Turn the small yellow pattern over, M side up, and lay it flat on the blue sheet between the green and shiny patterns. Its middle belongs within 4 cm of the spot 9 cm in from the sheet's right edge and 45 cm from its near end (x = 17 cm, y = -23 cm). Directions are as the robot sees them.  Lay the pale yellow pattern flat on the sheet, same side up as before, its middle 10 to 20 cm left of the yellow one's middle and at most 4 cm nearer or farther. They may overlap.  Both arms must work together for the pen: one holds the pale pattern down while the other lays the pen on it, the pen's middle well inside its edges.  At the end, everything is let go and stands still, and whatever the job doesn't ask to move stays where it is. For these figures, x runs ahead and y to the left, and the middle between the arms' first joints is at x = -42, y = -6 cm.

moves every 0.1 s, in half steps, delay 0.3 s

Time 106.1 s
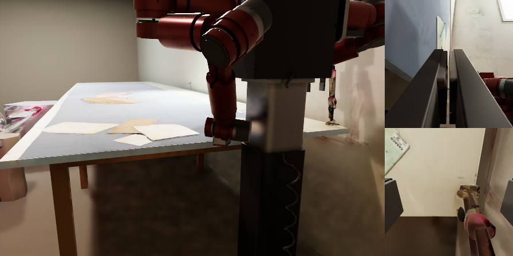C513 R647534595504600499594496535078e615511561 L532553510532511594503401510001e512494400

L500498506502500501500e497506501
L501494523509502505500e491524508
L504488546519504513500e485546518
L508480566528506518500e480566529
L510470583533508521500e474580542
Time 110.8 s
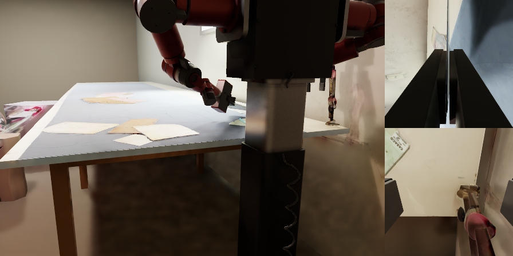C513 R647534595504600499594496535078e615511561 L553554632558542570473591468001e481505525

L502504501
L502508501
L503506499498498499500
L501506498498496499500
L503506499
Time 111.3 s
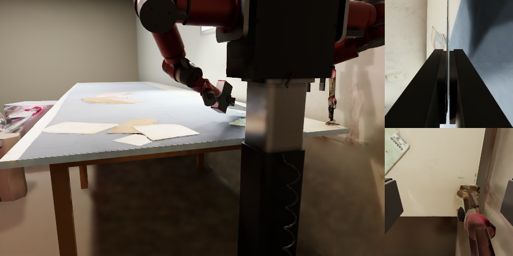C513 R647534595504600499594496535078e615511561 L553555632558542570473591468001e482505524

L503506497
L503504499
L500504500500498500500
L503502499
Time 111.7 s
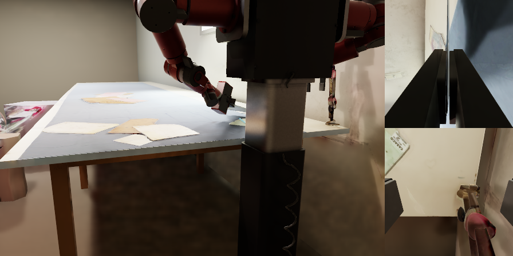C513 R647534595504600499594496535078e615511561 L554556631557542571474591467001e484506524

L503504499
L503504499500498500500
L503504499
L503504499
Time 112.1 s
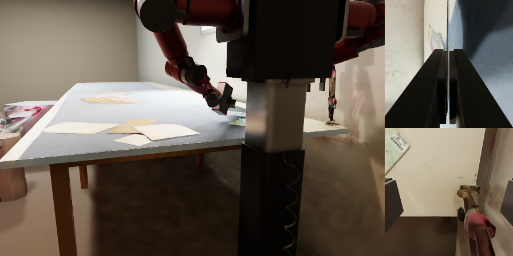C513 R647534595504600499594496535078e615511561 L553557631556543571474590466001e485506523

L500504500
L500504500501498498500
L503504499
L503504497
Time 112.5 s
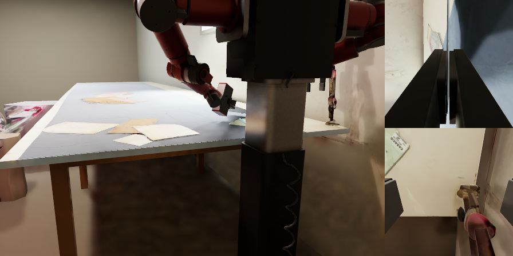C513 R647534595504600499594496535078e615511561 L554558631555543572474590466001e486507522

hold
hold
hold
hold
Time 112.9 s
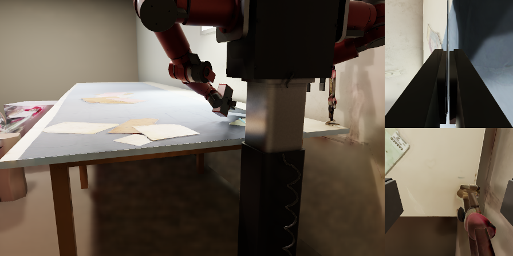C513 R647534595504600499594496535078e615511561 L554559631555542572475591466001e488507521

hold
L500500500500498500540
L500500500500498500540
L502500501500500500540
L500500500500500500540
L500498500500500500525
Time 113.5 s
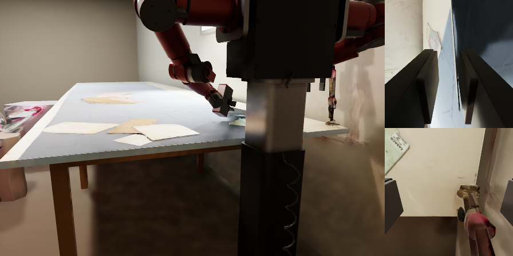C513 R647534595504600499594496535078e615511561 L554559631554542573475591466037e488508521

L498502499499500502506
hold
hold
hold
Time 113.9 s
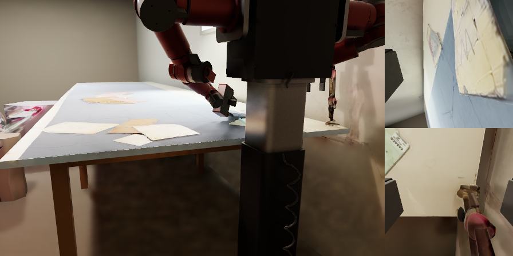C513 R647534595504600499594496535078e615511561 L554559631554542572475591466078e488508521

hold
hold
L494508494492500506500
L488516485485500512500
L481512481494502511500
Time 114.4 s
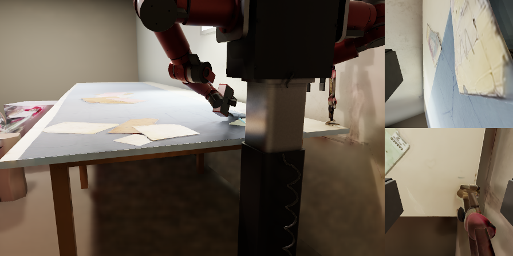C513 R647534595504600499594496535078e615511561 L554559631554542572475591466078e486507522

L481504481
L482506479
L486504479
L492502487
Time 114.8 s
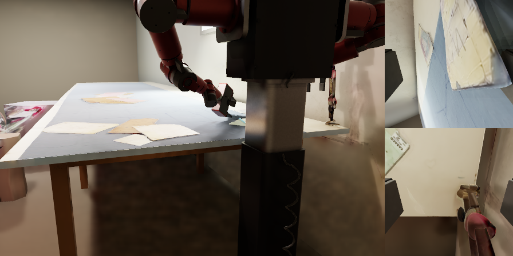C513 R647534595504600499594496535078e615511561 L552561628552549570471587461078e479506524

L489496488
L487488483
L487488481
L491484489
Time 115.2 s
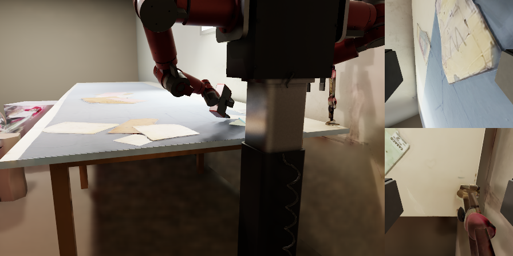C513 R647534595504600499594496535078e615511561 L549560624552549570470587461078e472511521

L494478494
L497474495
L497476495e501510490
L499488497e507510492
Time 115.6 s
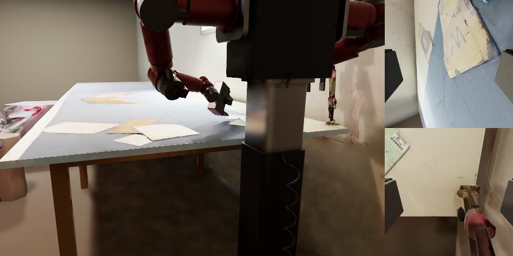C513 R647534595504600499594496535078e615511561 L547557622552550570471587460078e468514519

L503498497
hold
hold
L500500500499498497500e500500500
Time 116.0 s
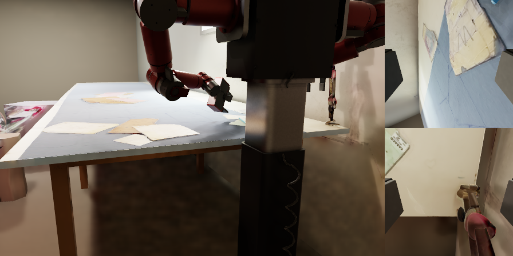C513 R647534595504600499594496535078e615511561 L546553621552549570470587460078e467515518

L493496502501496492500e496508492
L482492504501494484500e494522479
L468490506502488475500e490532467
L452488505504484470500e487540456
L429490504504480468500e483546444
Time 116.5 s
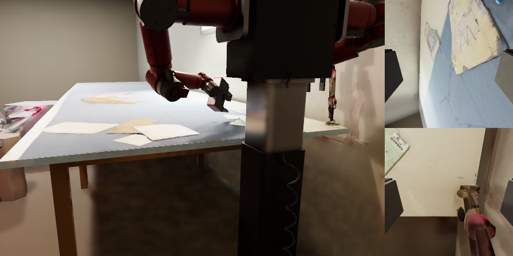C513 R647534595504600499594496535078e615511561 L544552622553545571477589460078e466518515

L405490500508476465500e483550431
L383494491511476466500e483552418
L360502479511474468500e484550408
L342506462513472473500e483546399
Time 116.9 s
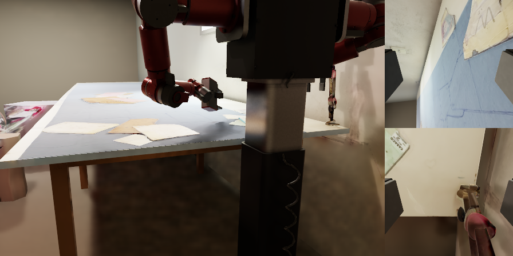C513 R647534595504600499594496535078e615511561 L530547623552527581506593465078e463527503

L330510442515472480500e484540389
L325516419515474488500e486532382
L332520398511478497500e495522376
L345520377509484505500e495512374
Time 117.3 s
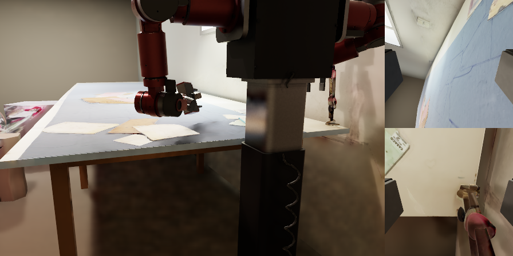C513 R647534595504600499594496535078e615511561 L496545616538506592532593481078e460536482

L364516362506490513500e493500375
L388518355502496520500e492490377
L414518352496502524500e495480382
L500500500500500500500
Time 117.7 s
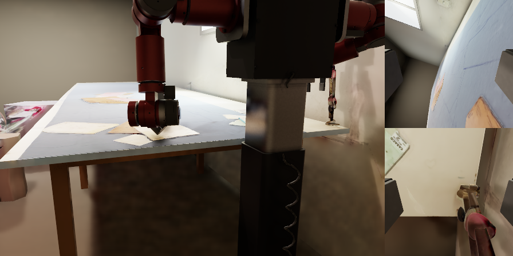C513 R647534595504600499594496535078e615511561 L462547590526498596530595494078e458539458

L500500500500500500500
L530496525502504494500
L512496515
L509498511
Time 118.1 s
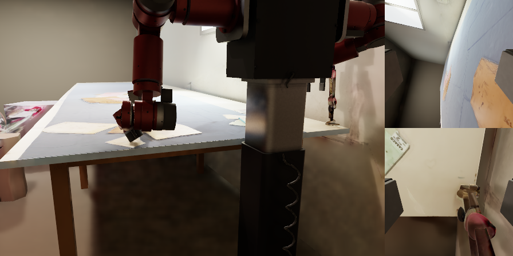C513 R647534595504600499594496535078e615511561 L454546577527498596522597495078e457538445

L508498509
L503498503
hold
hold
